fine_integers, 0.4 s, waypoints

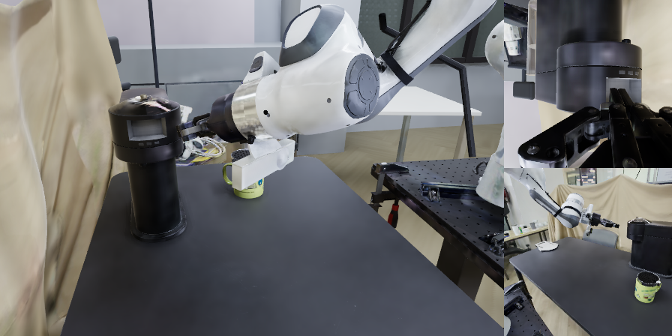R 732 -14 273, 61 -72 -35, 76 65 -2, 0. Camera 719 602 460, -16 -90 -39, -98 17 0
73250,-1380,27283,8098,17949,-5908,0

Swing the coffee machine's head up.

77945,-4005,26573,7853,17567,-5856,0
